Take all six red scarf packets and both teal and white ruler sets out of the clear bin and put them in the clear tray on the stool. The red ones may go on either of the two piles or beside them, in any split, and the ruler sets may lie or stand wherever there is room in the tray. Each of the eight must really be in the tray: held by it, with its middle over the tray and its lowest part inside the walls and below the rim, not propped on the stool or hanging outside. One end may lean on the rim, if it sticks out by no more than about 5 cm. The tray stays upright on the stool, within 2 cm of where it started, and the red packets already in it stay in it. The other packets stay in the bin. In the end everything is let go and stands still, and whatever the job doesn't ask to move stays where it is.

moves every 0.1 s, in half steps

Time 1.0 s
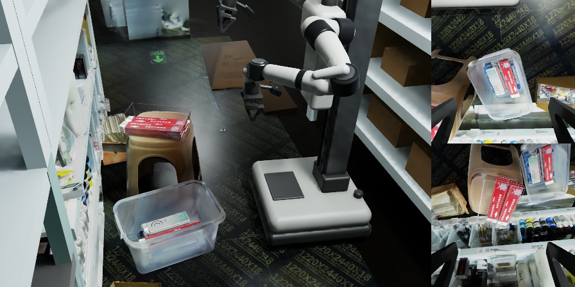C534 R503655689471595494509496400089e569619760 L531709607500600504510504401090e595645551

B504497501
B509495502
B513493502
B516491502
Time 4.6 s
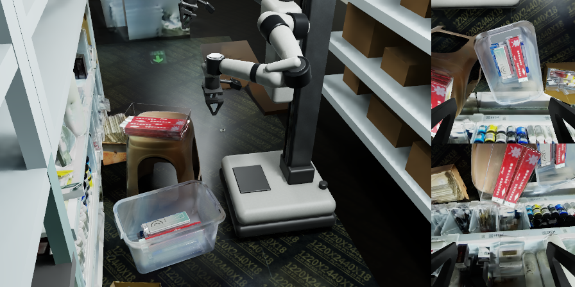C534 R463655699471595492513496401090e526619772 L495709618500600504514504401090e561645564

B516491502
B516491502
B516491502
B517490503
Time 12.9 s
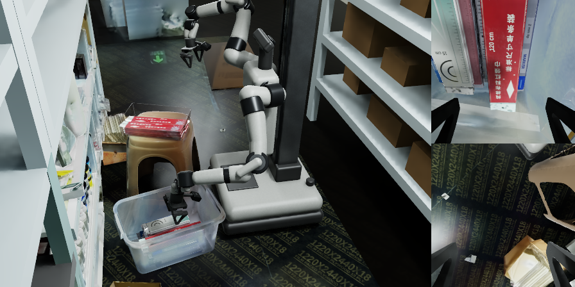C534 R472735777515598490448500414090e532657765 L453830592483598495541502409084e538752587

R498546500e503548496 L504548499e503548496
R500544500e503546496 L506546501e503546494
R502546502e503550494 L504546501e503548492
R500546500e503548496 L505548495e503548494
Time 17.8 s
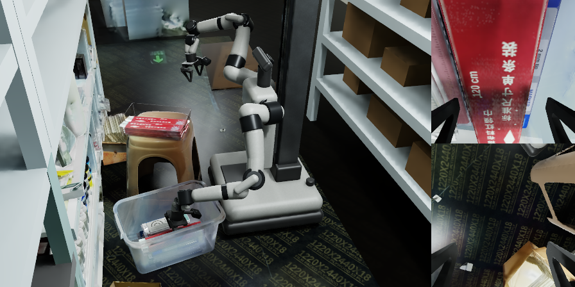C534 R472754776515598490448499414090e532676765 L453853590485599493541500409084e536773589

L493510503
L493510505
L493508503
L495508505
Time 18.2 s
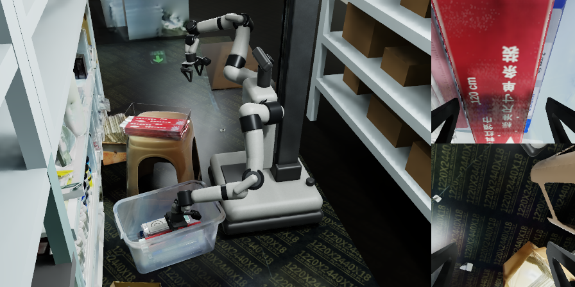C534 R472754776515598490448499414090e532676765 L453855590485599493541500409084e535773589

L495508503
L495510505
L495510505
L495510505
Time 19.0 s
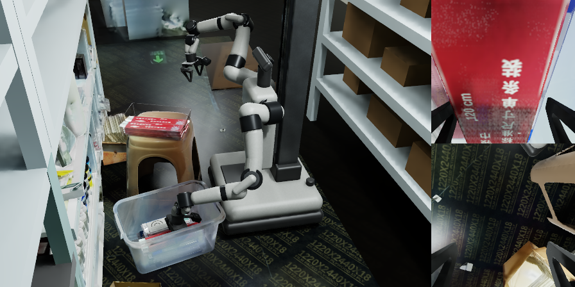C534 R472754776515598490448499414089e532676765 L453859590485599493541500409084e534774591

L495508505
L495510505
L495510505
L495510505
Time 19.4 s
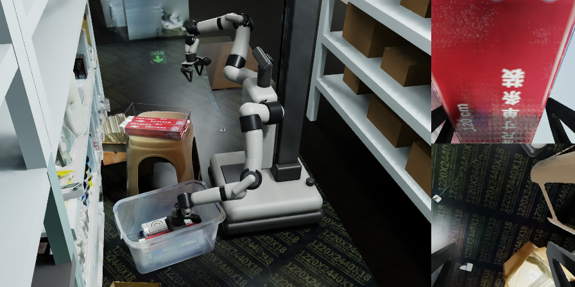C534 R472754776515598490448499414089e532676765 L453861590485599493541500409084e534774591

L495508505
L495508503
L497512504
L500500500
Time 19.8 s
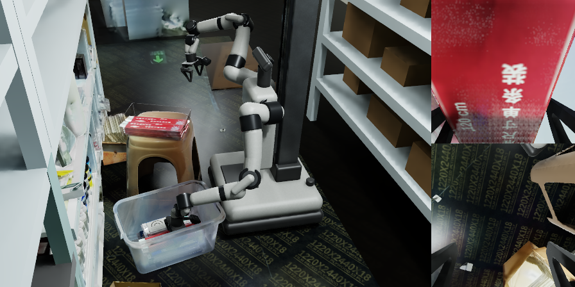C534 R472754776515598490448499414089e532676765 L451862590484598493541500409084e533774592

L500500500
hold
hold
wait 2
L500500500
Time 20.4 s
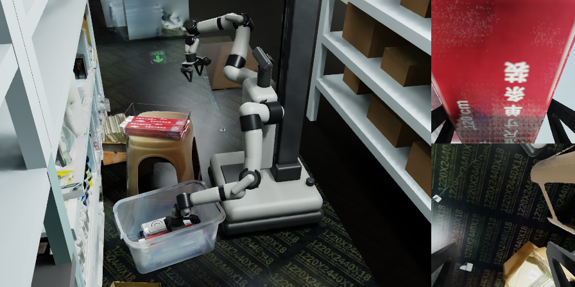C534 R472754776515598490448499414089e532676765 L451861590484598494541501409084e533774592

L500500500500500500494
L500500502500500500494
L500502502498500500488
L502502500498500500488
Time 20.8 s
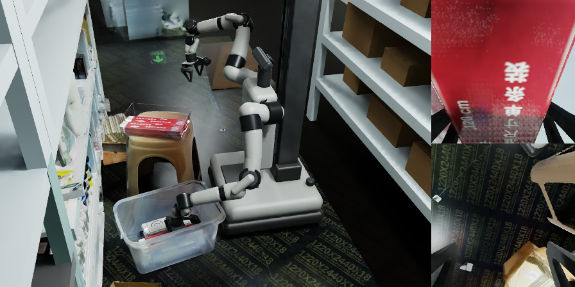C534 R472754776515598490448499414089e532676765 L451861590484598494541501409070e533774592

L502502500500500500488
L502502500500500500488
L500502498500500500488
L500502498498500500488
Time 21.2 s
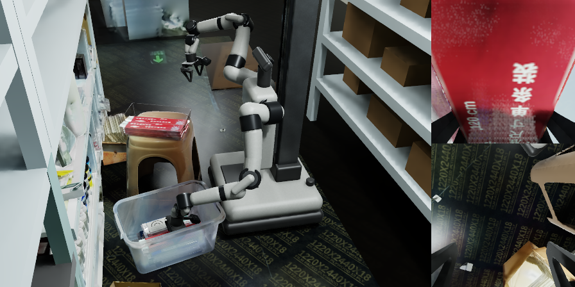C534 R472754776515598490448499414089e532676765 L451861591484598494541501409056e533774592

L500502500500500500488
L502502500500500500489
L500502500500500500494
L500502498500500500494
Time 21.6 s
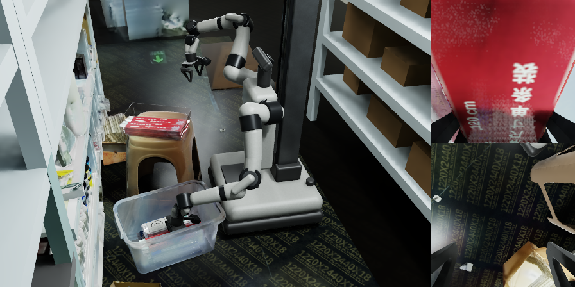C534 R472754776515598490448499414089e532676765 L451861591484598494540501409055e533774591

L500474500500500500494
L500444502500500500504
L497424495
L497420491
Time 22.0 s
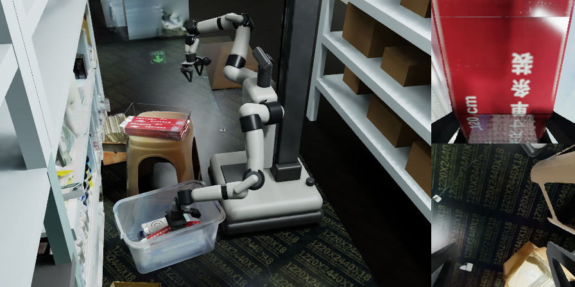C534 R472754776515598490448499414089e532676765 L452851591484599494541501409055e536772588

L497400491
L499380496
L496370497
L490364498
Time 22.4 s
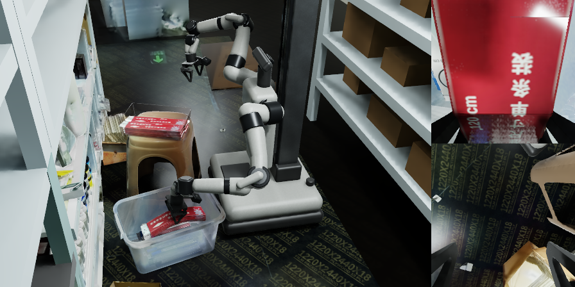C534 R472754776515598490448499414089e532676765 L453829593486599495540501408055e539763580

L482360507497506504500
L483362517497516504500
L482364529497518504500
L483366536498518502500e475398479
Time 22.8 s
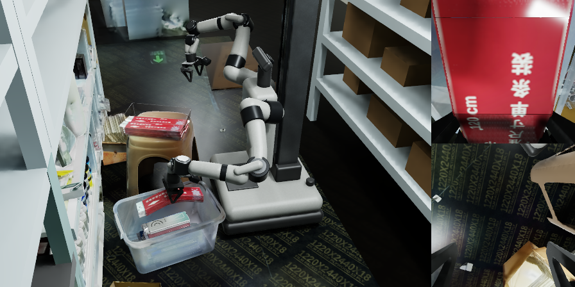C534 R472754776515598490448499415089e532676765 L451803598485599497532502405055e537747574

L483364536497518504500e472392487
L478358531495518505500
L477356528495516505500
L481362537497518504500
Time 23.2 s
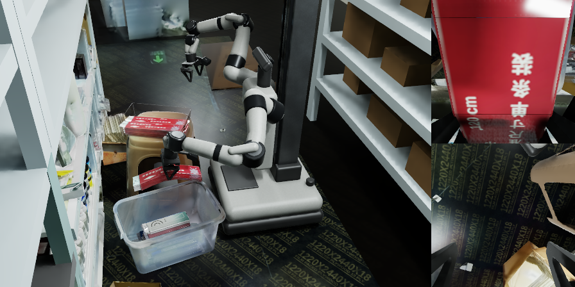C534 R472754776515598490448499415089e532676765 L449780604485599497522501402055e532731573

L481366547499520504500e470400521
L480368553499520504500e468396531
L473368570501522506500
L470376586499524508500
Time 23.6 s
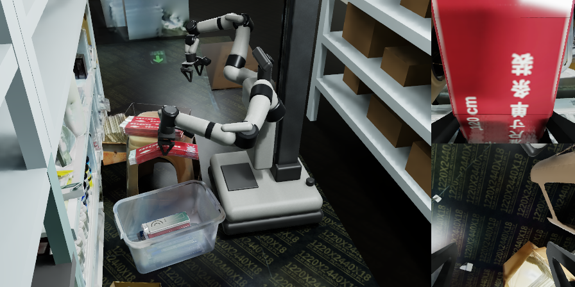C534 R472754776515598490448499415089e532676765 L445754616484599500507501400055e524712580

L474408607499522504500
L476428620500516502500e452438562
L473446627499514504500
L471456637501514504500
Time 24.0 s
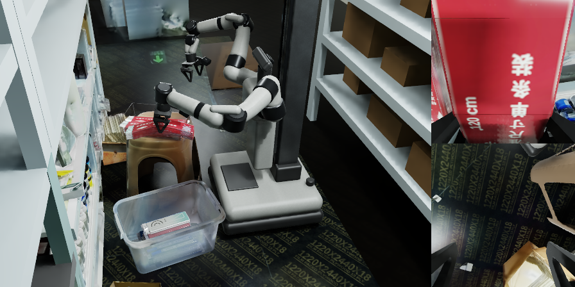C534 R472754776515598490448499415089e532676765 L440742638484599501496500400055e513703591

L474480642502512502500
L477494638500512502500e447480582
L477498636498512502500e449478590
L475492638500512502500
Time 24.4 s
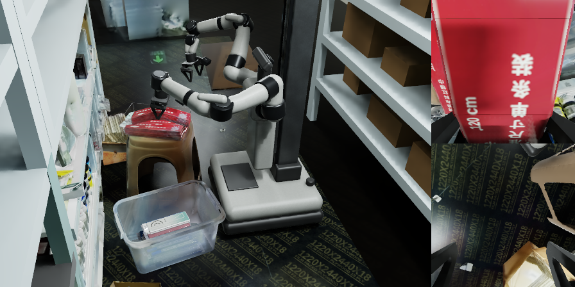C534 R472754776515598490448499415089e532676765 L436742661485599502490500401055e503701604

L477490640502512502500
L479496636500512502500
L483496607500508502500e478482598
L489494581500508502500e493472582
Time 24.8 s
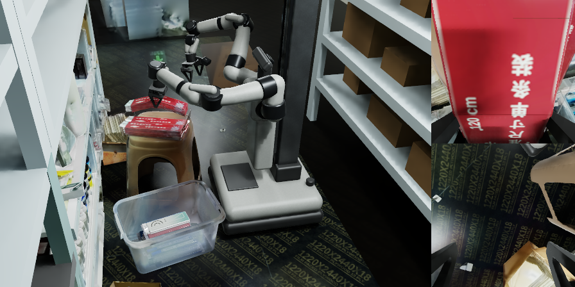C534 R472754776515598490448499415089e532676765 L432742687485599503483501401055e495700625

L494490542499506504500
L500492520
L499494506
L499494504
L499494504
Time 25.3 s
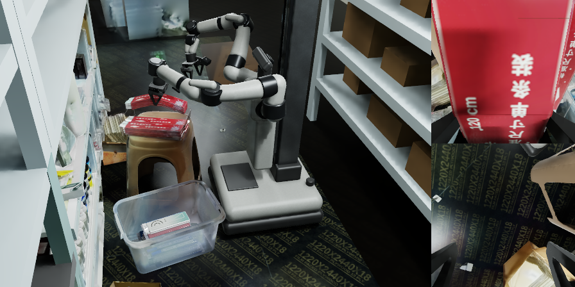C534 R472754776515598490448499415089e532676765 L431742691484599503481500402055e495699630

L500494502
L500496502
hold
hold
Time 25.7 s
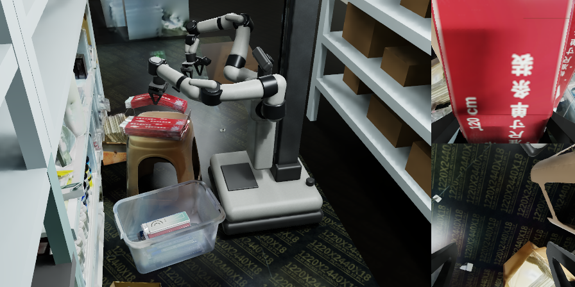C534 R472754776515598490448499415089e532676765 L431741691484599503481500402055e495698630

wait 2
L497520495
L494538489502498500500
L498556489
L498570487e501508492
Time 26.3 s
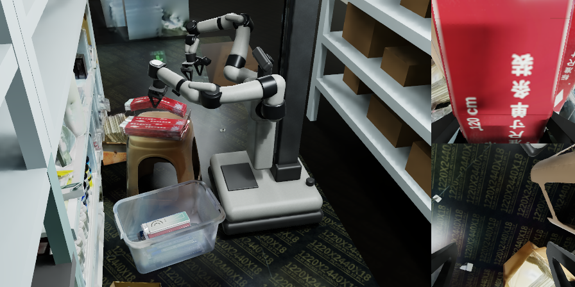C534 R472754776515598490448499415089e532676765 L431747690483598505480501402056e494700628

L499574492e502504498
L497564495
L498546500
L502548498
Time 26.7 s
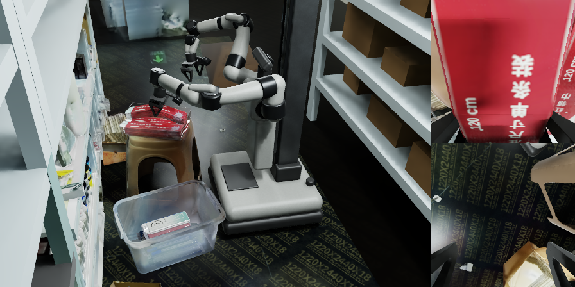C534 R472754776515598490448499415089e532676765 L430756690482598505480501402056e494702627

L501542494
L501534496
L502524498
L502516498
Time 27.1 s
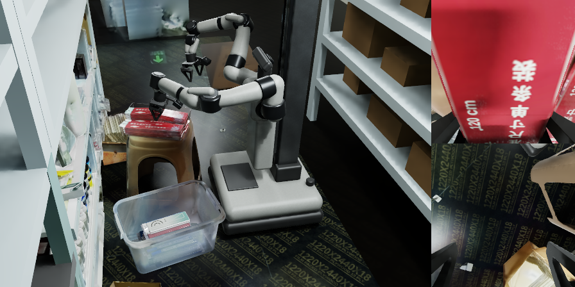C534 R472754776515598490448499415089e532676765 L430762690483598504481501402056e494704626

L500512498
L500510498
L500510498
L502510498
L502510498
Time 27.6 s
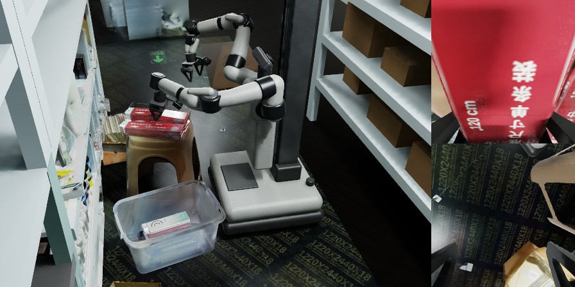C534 R472754776515598490448499415089e532676765 L430762690483598504481501402056e494705626

L500506498
hold
hold
hold
L500502500500500500522
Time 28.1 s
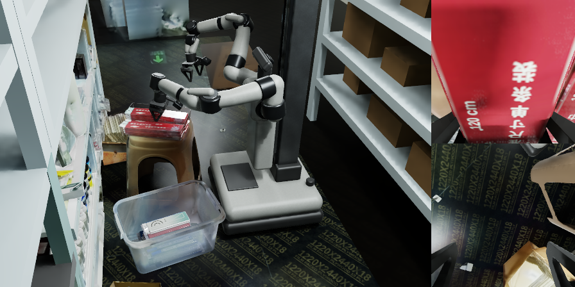C534 R472754776515598490448499415089e532676765 L430763690483598504481501402059e494705626

L500502500500500500522
L500502500500500500514
hold
hold
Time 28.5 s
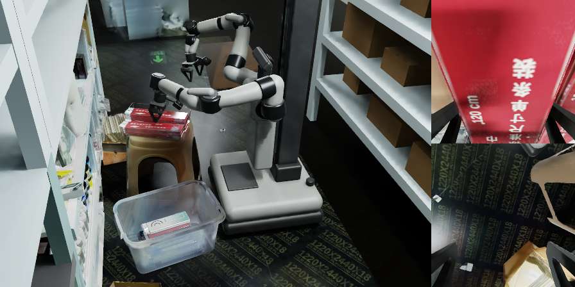C534 R472754776515598490448499415089e532676765 L430763690483598504481501402076e494705626

hold
L500466500
L500430500
L498402489
L499396484
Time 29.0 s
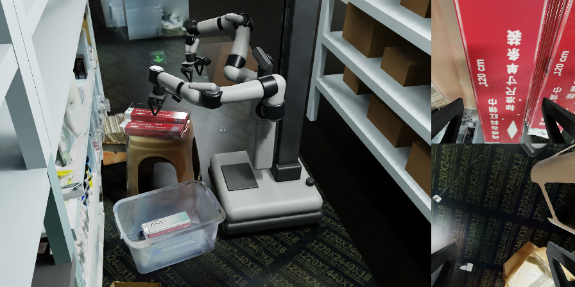C534 R472754776515598490448499415089e532676765 L430750689484599505482502402076e496699626

L504426444498494502500
L502448409498486502500e541446463
L501478370496478501500e550454438
L504488363498478502500
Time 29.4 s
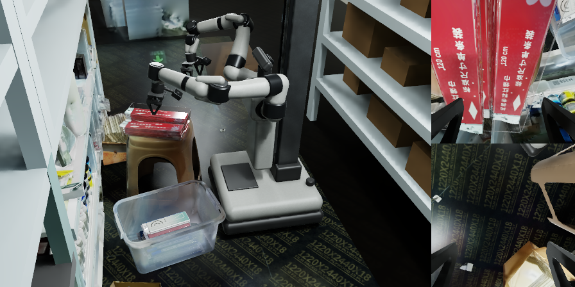C534 R472754776515598490448499415089e532676765 L431743671484599502491500400076e503691619

L509494361500480502505
L509500359500478500505
L509506361500478500500
L511516362500478500500
